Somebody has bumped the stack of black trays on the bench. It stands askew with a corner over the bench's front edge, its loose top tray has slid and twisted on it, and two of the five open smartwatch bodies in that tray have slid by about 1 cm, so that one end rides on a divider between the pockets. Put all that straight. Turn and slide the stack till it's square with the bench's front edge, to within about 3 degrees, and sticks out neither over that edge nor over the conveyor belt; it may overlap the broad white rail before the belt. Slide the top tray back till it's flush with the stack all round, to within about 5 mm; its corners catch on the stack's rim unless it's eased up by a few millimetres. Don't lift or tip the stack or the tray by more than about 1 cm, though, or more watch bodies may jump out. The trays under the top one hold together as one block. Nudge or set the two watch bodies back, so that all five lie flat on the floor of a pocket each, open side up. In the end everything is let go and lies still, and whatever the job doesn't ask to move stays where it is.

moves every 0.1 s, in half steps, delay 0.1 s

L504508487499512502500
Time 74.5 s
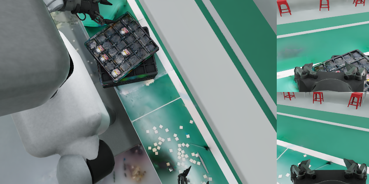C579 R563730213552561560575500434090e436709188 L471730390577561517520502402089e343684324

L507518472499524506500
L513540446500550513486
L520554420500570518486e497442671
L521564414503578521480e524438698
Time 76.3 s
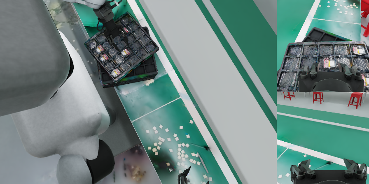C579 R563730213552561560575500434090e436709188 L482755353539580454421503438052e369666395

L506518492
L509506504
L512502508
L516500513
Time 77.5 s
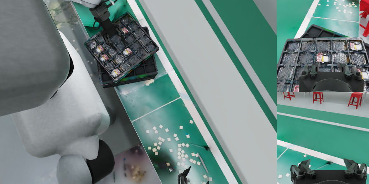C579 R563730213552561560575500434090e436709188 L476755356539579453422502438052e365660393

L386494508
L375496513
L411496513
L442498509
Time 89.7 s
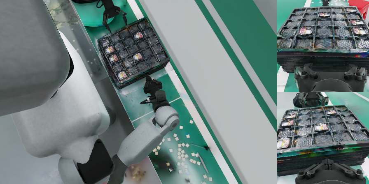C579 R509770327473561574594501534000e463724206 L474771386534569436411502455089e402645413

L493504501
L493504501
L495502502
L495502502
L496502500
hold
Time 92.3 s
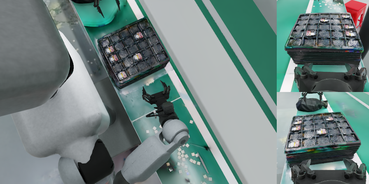C579 R514752312473562574594501534088e469719192 L466755400533570436411501455089e387642409

hold
hold
hold
hold
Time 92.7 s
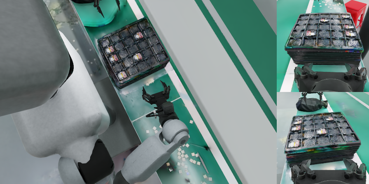C579 R514752312473562574594501534088e469719192 L466755400533570436411502455089e387642409

hold
hold
hold
hold
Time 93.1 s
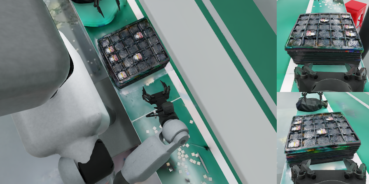C579 R514752312473562574594501534088e469719192 L466755400533570436411502455089e387642409

done
